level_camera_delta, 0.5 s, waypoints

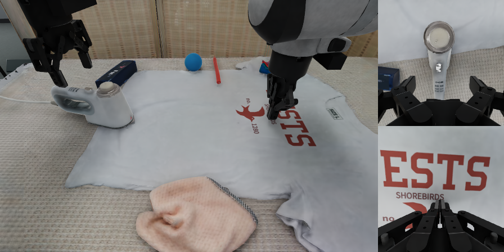R 199 312 387, 0 100 -2, 1 -2 -100, 1. L -265 213 418, 1 100 -2, -22 -1 -98, 85. Camera 346, -2 67 74, 100 3 0

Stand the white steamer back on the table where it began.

R500500500500500500499 L488559510502500501501
